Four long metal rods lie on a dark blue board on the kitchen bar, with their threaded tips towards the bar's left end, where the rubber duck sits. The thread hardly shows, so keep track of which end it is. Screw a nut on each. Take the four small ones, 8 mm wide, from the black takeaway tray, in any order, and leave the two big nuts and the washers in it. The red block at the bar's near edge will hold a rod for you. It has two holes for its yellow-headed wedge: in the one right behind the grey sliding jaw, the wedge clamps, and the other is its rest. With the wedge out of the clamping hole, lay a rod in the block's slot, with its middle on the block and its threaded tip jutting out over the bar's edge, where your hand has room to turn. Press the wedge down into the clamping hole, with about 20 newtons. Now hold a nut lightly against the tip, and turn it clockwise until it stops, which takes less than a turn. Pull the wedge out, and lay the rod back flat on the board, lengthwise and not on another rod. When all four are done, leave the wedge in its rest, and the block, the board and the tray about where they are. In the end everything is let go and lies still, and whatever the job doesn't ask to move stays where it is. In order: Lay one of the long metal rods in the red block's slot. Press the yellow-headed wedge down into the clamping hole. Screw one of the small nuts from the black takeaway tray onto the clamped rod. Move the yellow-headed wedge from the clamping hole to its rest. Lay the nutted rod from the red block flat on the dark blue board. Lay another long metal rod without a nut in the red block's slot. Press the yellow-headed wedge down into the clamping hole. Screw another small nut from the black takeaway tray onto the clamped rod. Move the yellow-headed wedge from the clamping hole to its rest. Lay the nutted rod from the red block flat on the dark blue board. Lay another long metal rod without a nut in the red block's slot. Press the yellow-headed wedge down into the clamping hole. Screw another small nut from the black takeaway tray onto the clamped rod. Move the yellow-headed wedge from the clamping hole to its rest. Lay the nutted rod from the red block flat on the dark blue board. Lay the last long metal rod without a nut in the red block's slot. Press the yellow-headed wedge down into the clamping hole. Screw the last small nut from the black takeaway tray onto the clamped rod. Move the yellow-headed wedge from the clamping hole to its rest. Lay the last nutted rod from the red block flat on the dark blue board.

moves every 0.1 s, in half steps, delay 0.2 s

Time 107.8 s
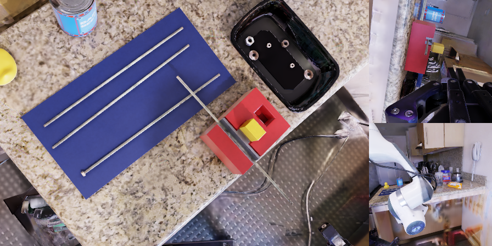C578 R592653222433500575483403485006e574555150

hold
hold
hold
hold
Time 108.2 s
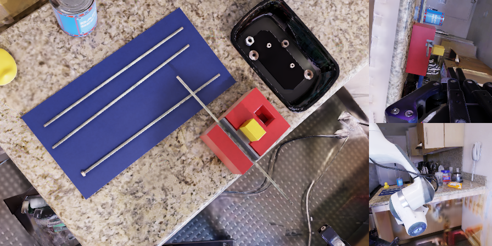C578 R592653221432500574485402486006e575556151

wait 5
R484518519e503504515
R456556545e515516550
R442576557e519524570
R451574549e520522564
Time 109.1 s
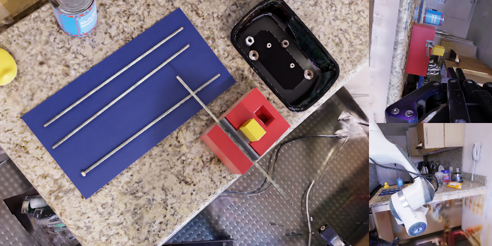C578 R591654222432499573486402486006e576556152

R468560532
R490540517499504496494
R502524510501506494494
R507516510501506494494
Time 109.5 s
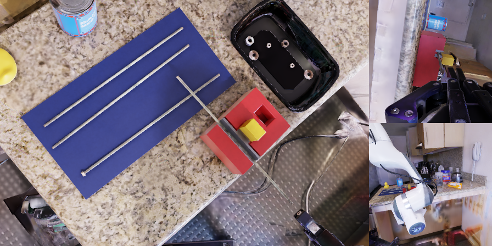C578 R584661227430498571488402486006e578558159

R507514510503506493494
R503514508501506494494
R499512506
R497508502
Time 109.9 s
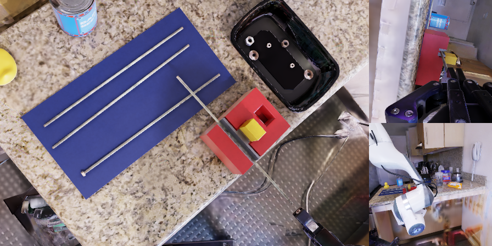C578 R585662228431499573486402486006e578559160

R496504501
hold
hold
hold
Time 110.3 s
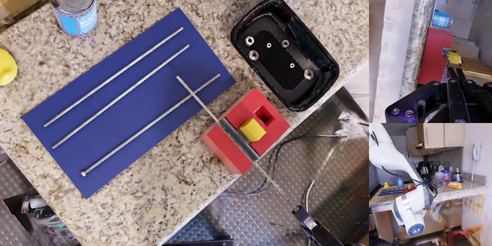C578 R585663229432500573485402486006e578559160

hold
hold
hold
R498498501
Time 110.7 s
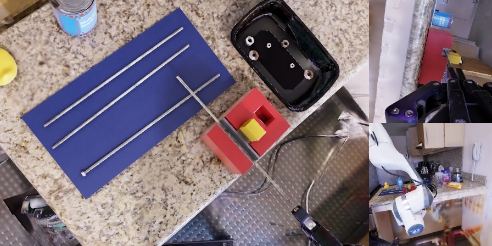C578 R585663228432500574485402486006e578559160

R497500502
R497500502
R497500502
R497500502
R497500502
R498500504
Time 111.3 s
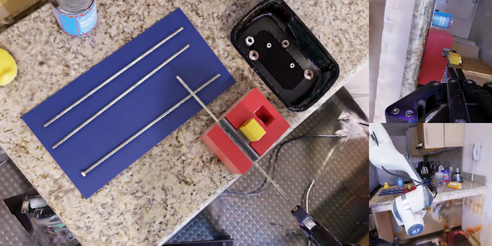C578 R584663229432500574485402486006e578559160

R498500504
R498498504
R497498502
R497498502
R495498503
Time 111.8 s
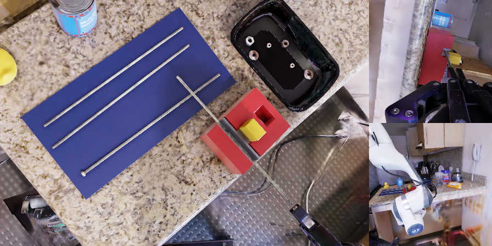C578 R584663229432500574485402486006e578559161

R496498505
R496498505
R496498505
R493498505
R495498503
R495498503
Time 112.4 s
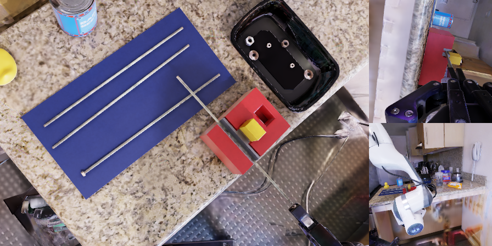C578 R584664230433500574485402486006e578559161

R497496502
R497496502
R497496502
R497496502
R497496502
R497496502
R496498501
hold
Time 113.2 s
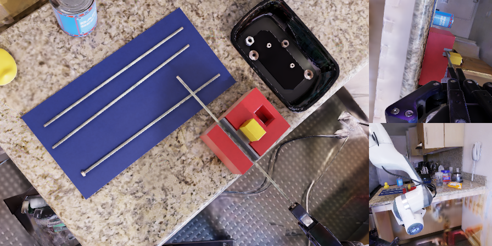C578 R583664230433500574485402486006e577559161

hold
hold
hold
R494500499
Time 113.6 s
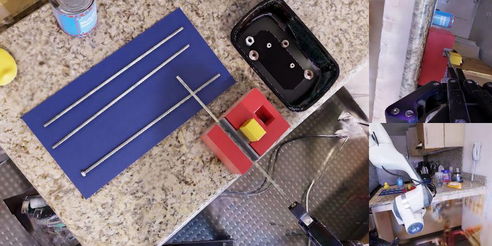C578 R583663230433500574484402486006e577559160

R494500502
R494500502
R494500502
R494500502
R494498502
R494498502
R494498502
R494498502
R494498502
R494498502
R494498502
R494498502
R494498502
R494498502
R494498502470498533494
R495498503467498537494
R497498502443498561494
R497500502453498552494
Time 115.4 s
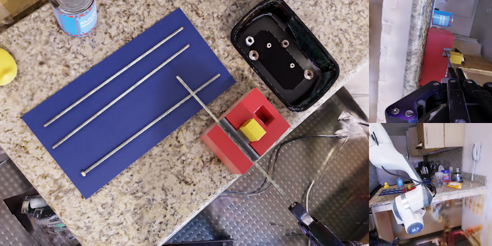C578 R583663230433500574491401492006e577558160

R497498502437498568494
R497498502450498554494
R498498504436498569494
R498498504450498554494
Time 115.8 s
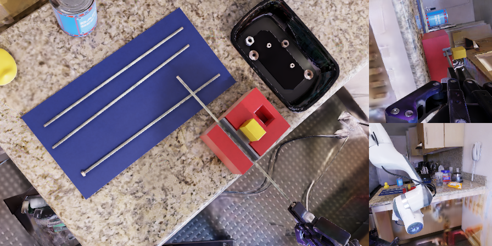C578 R583663231433500574520404518006e577558160

R498498504436498569494
R498498504450498554494
R498498504436498569494
R498498504449498552494
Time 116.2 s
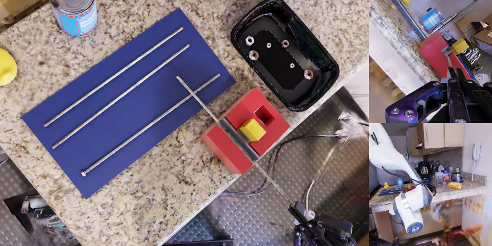C578 R583663231433499574548424543006e577558160

R498498504436498569494
R498498504449498552494
R499498506436498569494
R499498506449498552494
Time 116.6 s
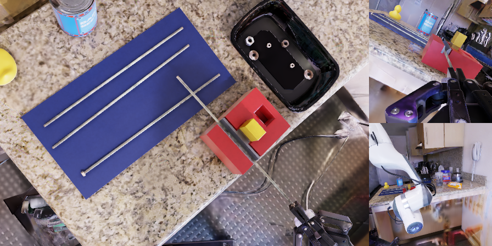C578 R583663231433499574568458561006e577558160

R499498506436498569494
R499498506449496552494
R499498506432496571494
R501500504422496583494
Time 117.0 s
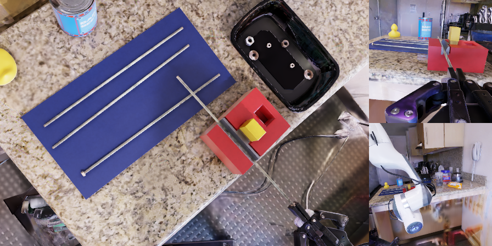C578 R583663231433499575575499567006e577558160

R501500504432496571494
R501500504423496582494
R501500504416496590494
R502500503430496575494
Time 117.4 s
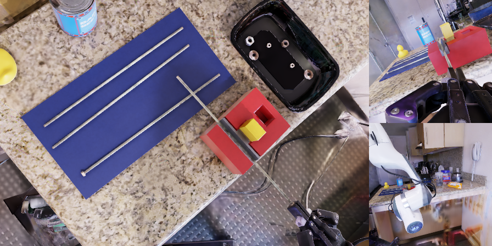C578 R583663231433499575565549558006e576558160

R502500503422496583494
R502502503416494590494
R501502504430494575494
R501502504423494585494
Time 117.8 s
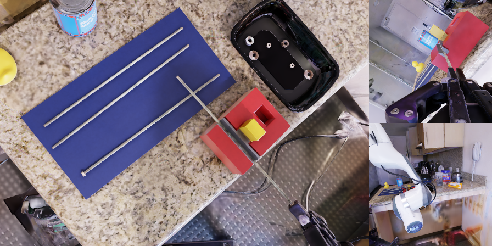C578 R583663231434500575535588531006e576558160

R501502504417494591494
R499502503431494577494
R501502502424494584494
R501502502412494598494
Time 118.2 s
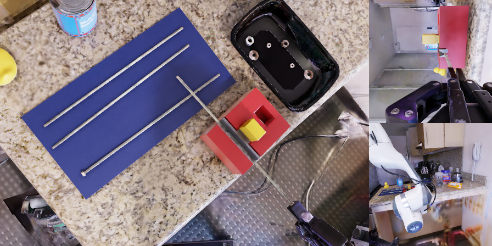C578 R583663232434500575493600493006e576558160

R501502502400494613494
R501502502425494586494
R501502502454494553494
R507500495478494528494
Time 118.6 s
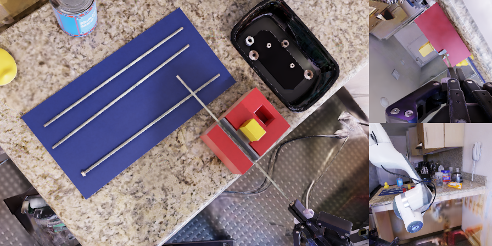C578 R583664232434501575451575456006e576558160

R510500490490494514494
R510500490497496509494
R510500490499496506494
R510500490499496506494
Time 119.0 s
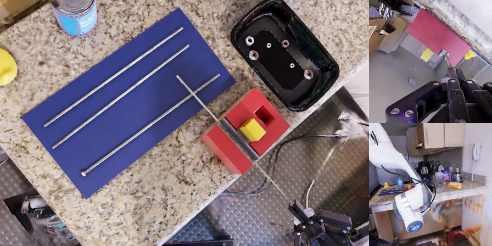C578 R583664232434502575441560446006e576558160

R510500490501496504494
R510500490501496504494
R510500490501496504494
R510500490
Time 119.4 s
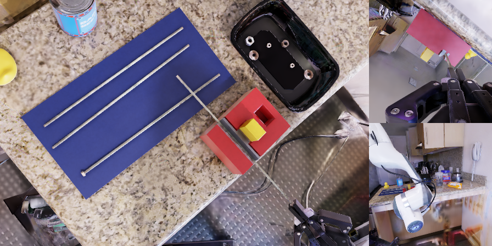C578 R583664232433501575440559446006e576558160

R510500490
R510500490
R510500490
R510500490
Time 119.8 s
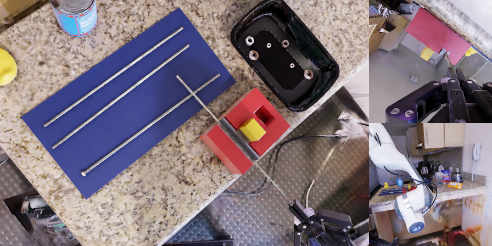C578 R583664232432499574440558445006e577559163

R510500490
R510500490
R510500490499500498524
R510500490499500498524
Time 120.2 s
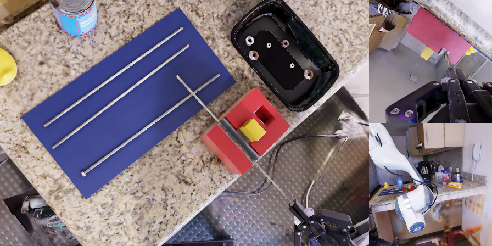C578 R583664232432499573440558445006e577559164

R510500490499500498524
R512502499501502497515
R508502504501502497507
R505502507
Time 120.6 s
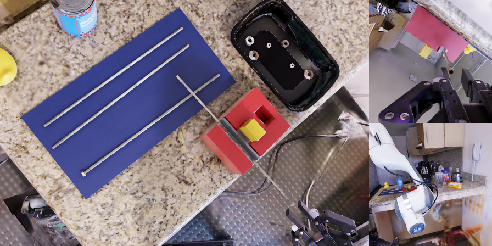C578 R584664230432499573440557444027e577559163

R502502506
R502502506
R501504504
R499504506
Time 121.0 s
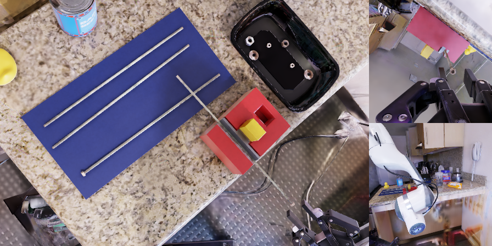C578 R584663230432499573440558445030e577559163

R499504503
R499504503
R515502487503502493526
R531498471506502488526
R527484472531498447524
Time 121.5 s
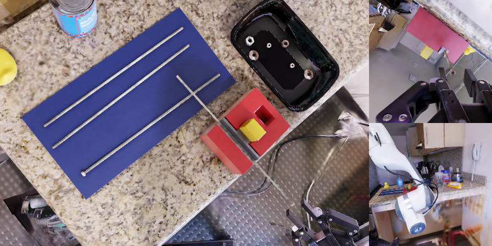C578 R584664230432500573440558444031e577559163

R518472477555494411515
R505454487571488385506
R494438495579482372500
R485430496584476369500
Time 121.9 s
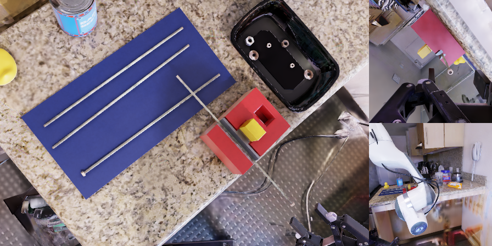C578 R589664228432507573460580455056e576558158

R477430494586472368500
R473434492585464370500
R470438492584458372500
R470442492582452373500
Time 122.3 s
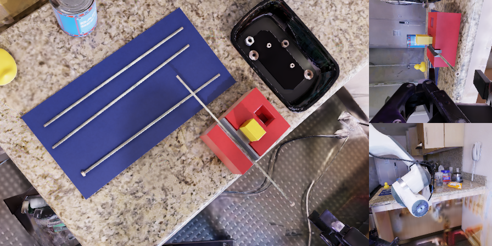C578 R591657228433524571527596493055e566553141

R471446493580446374500
R471450493579440375500
R473452492577434376500
R471458496572426379500
